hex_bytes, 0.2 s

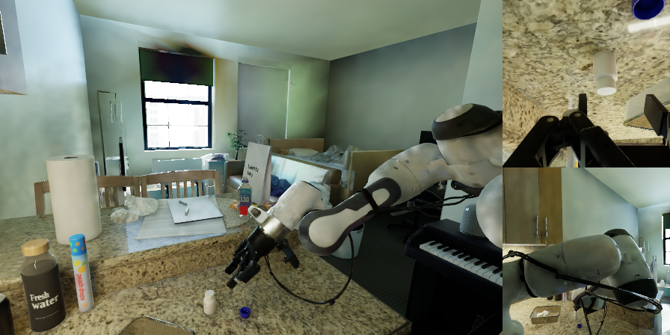R -48 439 615, -63 77 -12, 19 0 -98, 60. Camera 539, 1 19 98, 100 -3 0

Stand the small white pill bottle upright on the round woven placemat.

80D80B93580080080054A
